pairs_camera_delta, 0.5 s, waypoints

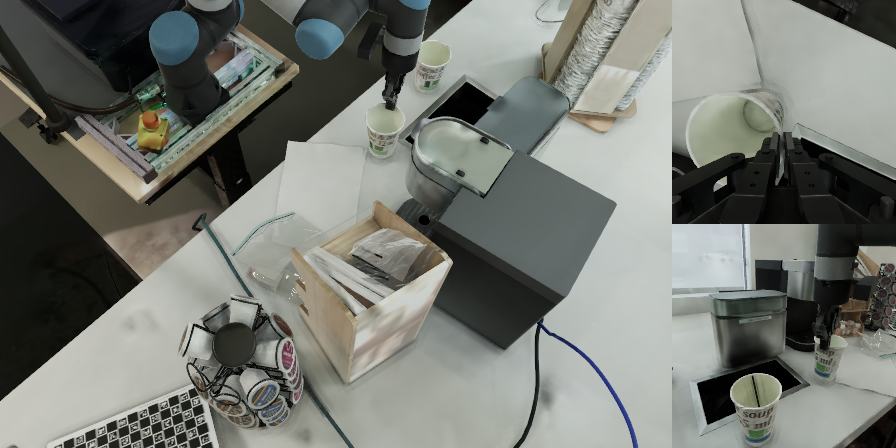R 124 -274 1226, -5 56 83, 34 -77 54, 4. Camera 1105, 1 -46 -89

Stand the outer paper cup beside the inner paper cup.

position x=+16 y=-62 z=+35 rotation rx=+0.1 ry=-0.2 rz=+0.1 grip=-1
